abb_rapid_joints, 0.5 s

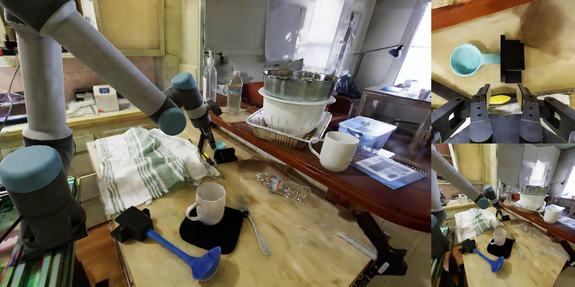R joints -192 -80 127 -162 -84 4, 557 41 97, 43 0 -90, -24 -96 -12, 38. Camera 103 -602 495, 53 71 -46, 82 -58 5
MoveAbsJ [-192.2,-79.8,127.1,-162.3,-84.4,4.2], vmax, fine, tool0;
g_MoveTo 37.7;

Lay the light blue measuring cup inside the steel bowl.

MoveAbsJ [-191.8,-73.4,126.0,-167.6,-84.6,4.6], vmax, fine, tool0;
